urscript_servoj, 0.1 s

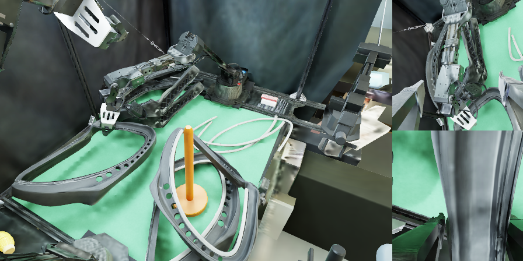R joints -26 45 -42 -9 75 -146, 290 69 86, 24 10 -97, -54 84 -4, 44. L joints 9 -26 -20 -1 74 35, 52 152 549, 12 -88 -47, -85 15 -50, 67. Camera -335 523 723, 34 -65 -68, -89 -47 1
servoj([-0.4455, 0.7807, -0.7248, -0.1616, 1.3037, -2.5532]) # right
rq_move(107) # right
servoj([0.1618, -0.4568, -0.3518, -0.0153, 1.2837, 0.6038]) # left
rq_move(30) # left

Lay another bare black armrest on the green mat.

servoj([-0.4299, 0.8047, -0.6848, -0.1790, 1.2598, -2.5386]) # right
rq_move(255) # right
rq_move(27) # left
